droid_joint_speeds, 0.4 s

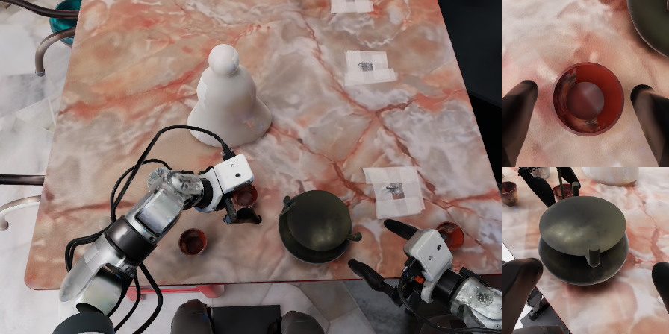R joints 48 -78 -12 -19 62 -11 34, 213 -209 446, 65 62 -43, 69 -72 0, 75. L joints -49 29 -43 8 -22 53 -41, 330 -10 362, 20 -61 -77, -94 -34 3, 73. Camera 76 -11 1059, 41 -1 -91, -3 -100 0

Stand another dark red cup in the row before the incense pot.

[0.00, 0.00, 0.00, 0.00, 0.00, 0.00, 0.00, 0.00, 0.00, 0.01, 0.00, -0.01, 0.00, 0.00, 0.00, 0.00]
